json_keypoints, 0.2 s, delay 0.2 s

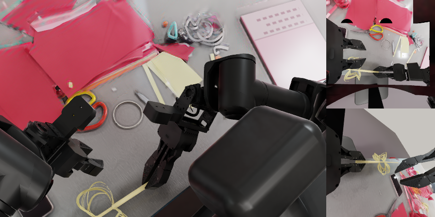R 245 34 74, -17 77 -61, 89 -15 -43, 11. L 359 107 165, 1 -30 -95, -100 -2 0, 33. Camera 55 165 1028, 30 -28 -91, -68 -74 0
{"right": {"points": [265.6, -59.2, 147.9, 231.7, 35.8, 81.1, 258.9, 31.2, 67.9]}, "left": {"points": [358.4, 143.6, 279.7, 332.4, 106.6, 165.4, 385.7, 107.4, 165.4]}}

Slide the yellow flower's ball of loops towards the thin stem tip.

{"right": {"points": [343.5, -111.6, 142.8, 300.8, -21.4, 75.5, 319.0, -21.2, 67.2]}, "left": {"points": [315.1, 99.9, 261.5, 288.2, 63.1, 147.3, 341.8, 63.3, 147.2]}}
